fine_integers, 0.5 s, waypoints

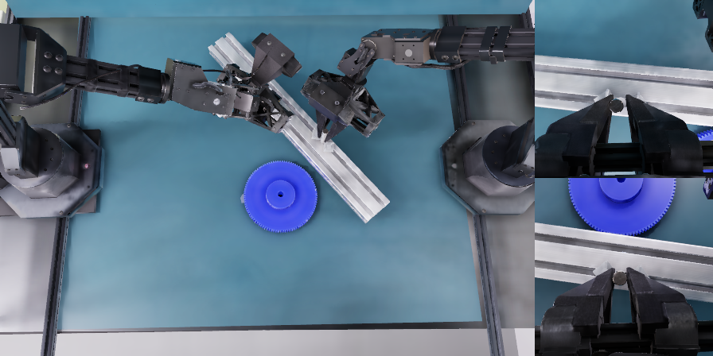R 42 -101 101, -40 30 -87, 64 76 -3, 10. L 124 5 100, 43 -36 -82, -68 -73 -4, 10. Camera -296 15 954, 28 0 -96, 0 -100 0
4219,-10147,10121,-9142,-24703,-2017,1034,12385,519,10038,26305,-10579,8361,1020

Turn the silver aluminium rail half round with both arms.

2182,-7263,10737,-14139,-22528,-3799,0,14123,-1674,11147,22889,-14719,7373,0
